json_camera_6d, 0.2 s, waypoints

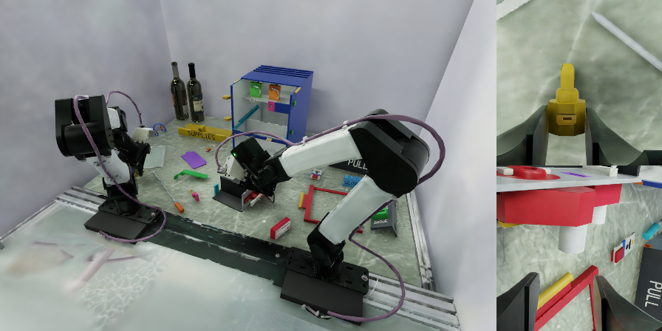R 66 49 842, -2 6 100, 30 -95 6, 32. L -407 20 993, 13 48 87, 95 20 -25, 21. Camera 627, 0 -82 -58
{"right": {"position": [0.066, 0.049, 0.842], "rotation": [-0.955, -0.296, -0.003, 0.295, -0.953, 0.063], "gripper": 0.032}, "left": {"position": [-0.407, 0.020, 0.993], "rotation": [0.291, -0.855, 0.430, 0.948, 0.197, -0.251], "gripper": 0.021}}

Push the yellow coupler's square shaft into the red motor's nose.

{"right": {"position": [0.050, 0.054, 0.840], "rotation": [-0.998, -0.062, -0.011, 0.059, -0.985, 0.161], "gripper": 0.036}, "left": {"position": [-0.374, -0.003, 1.000], "rotation": [0.440, -0.824, 0.357, 0.861, 0.274, -0.428], "gripper": 0.000}}
